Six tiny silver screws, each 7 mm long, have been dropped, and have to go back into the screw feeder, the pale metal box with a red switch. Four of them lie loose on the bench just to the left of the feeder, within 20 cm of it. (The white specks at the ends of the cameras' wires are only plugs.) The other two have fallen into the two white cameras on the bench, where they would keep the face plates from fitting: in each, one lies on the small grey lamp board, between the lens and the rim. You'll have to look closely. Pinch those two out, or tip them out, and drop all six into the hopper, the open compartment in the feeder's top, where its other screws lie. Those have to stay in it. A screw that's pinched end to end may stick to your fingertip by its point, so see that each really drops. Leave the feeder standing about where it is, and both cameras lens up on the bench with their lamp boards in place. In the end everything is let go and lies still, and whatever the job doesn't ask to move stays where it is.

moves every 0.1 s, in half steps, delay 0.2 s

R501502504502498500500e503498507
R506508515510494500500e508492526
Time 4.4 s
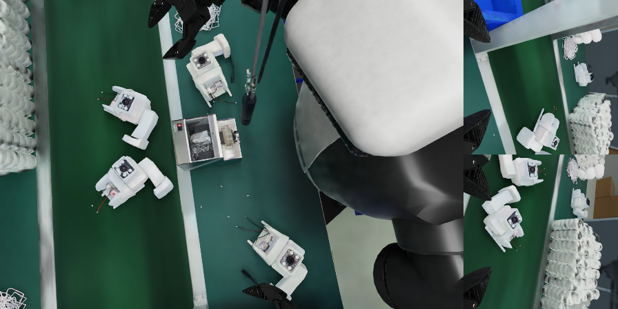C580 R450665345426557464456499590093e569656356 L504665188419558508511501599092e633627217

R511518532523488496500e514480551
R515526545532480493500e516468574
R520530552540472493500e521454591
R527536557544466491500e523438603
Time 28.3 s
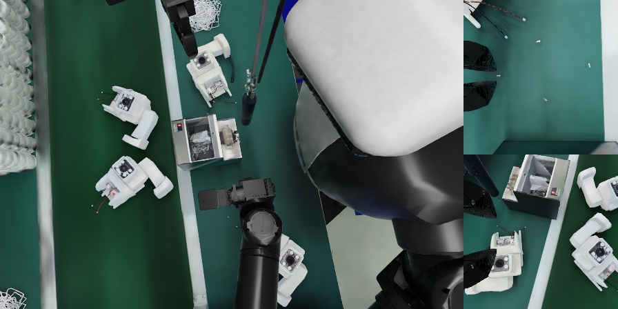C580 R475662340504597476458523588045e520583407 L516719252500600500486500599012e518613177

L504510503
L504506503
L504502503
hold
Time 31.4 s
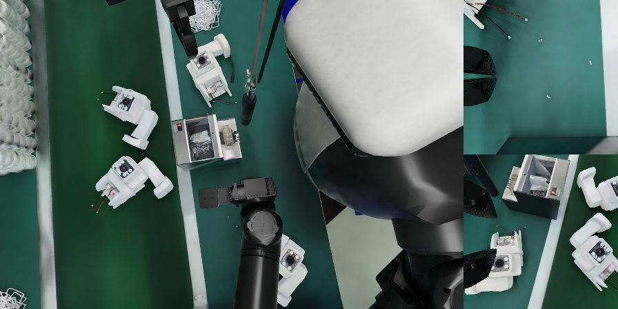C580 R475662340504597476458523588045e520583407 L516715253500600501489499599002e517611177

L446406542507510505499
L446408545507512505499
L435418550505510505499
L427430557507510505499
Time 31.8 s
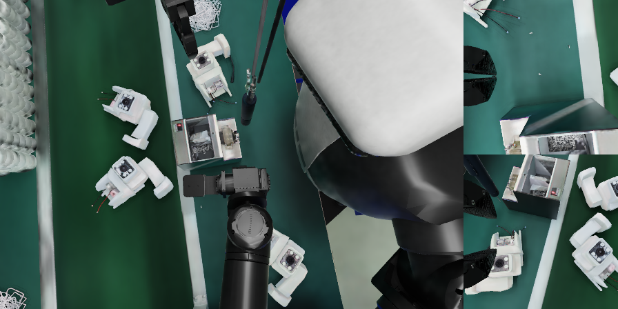C580 R475662340504597476458523588045e520583407 L510698259500600505495495600002e514602176

L428454555505508505499
L434472552506506503499
L443482549506506503499
L446494544504504503499
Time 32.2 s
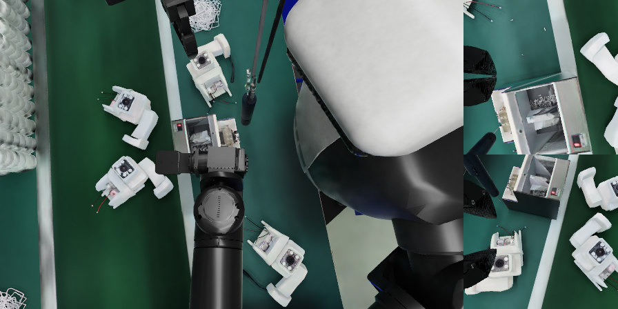C580 R475662340504597476458523588045e520583407 L497685271499600509503491600002e507595183

L457504537502504502499
L464508530502504502499
L473506526e492520521
L477504518502502500499e498522514
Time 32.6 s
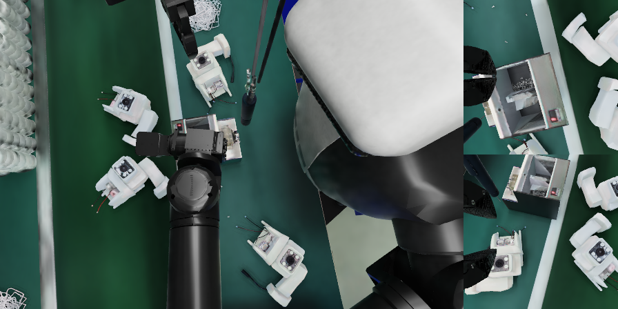C580 R475662340504597476458523588045e520583407 L487684280498599512507488599002e503595191

L488510512
L491512507
L497512506
L497512504
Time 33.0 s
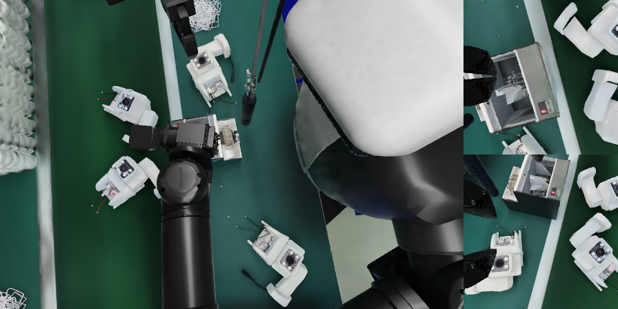C580 R475662340504597476458523588045e520583407 L484686283497599513509487599002e502598194

L498512502
L496512501e504520501
L498510502e504522501
L497508504
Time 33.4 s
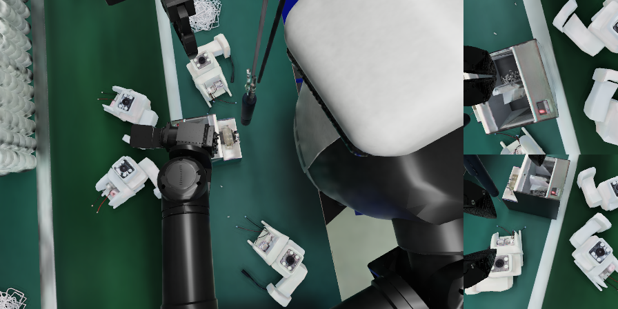C580 R475662340504597476458523588045e520583407 L483688284497599513509487599002e501599195

L496504501
hold
hold
hold
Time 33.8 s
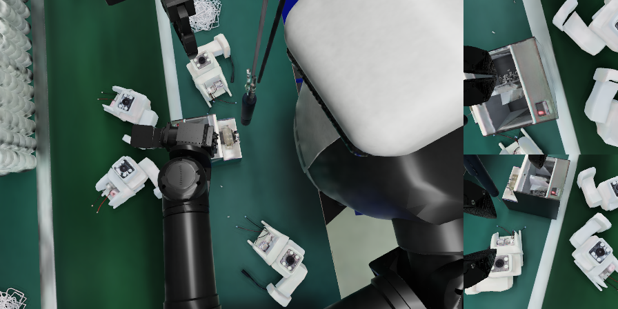C580 R475662340504597476458523588045e520583407 L483690284498599513509487599002e502602196

L498498500500500500514
L500498500500500500511
L500498500500500500508
hold
hold
